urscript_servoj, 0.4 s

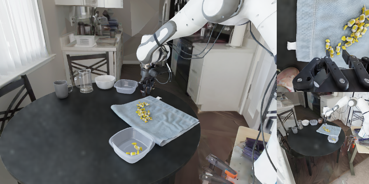R joints -27 46 6 -88 -4 134 -12, 654 -269 98, 1 0 -100, 13 99 0, 38. Camera 152 589 550, 50 -76 -41, -83 -55 2
servoj([-0.4774, 0.7977, 0.1059, -1.5378, -0.0781, 2.3464, -0.2048])
rq_move(143)

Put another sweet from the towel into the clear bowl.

servoj([-0.4735, 0.9025, 0.0934, -1.3991, -0.0800, 2.3010, -0.2033])
rq_move(144)
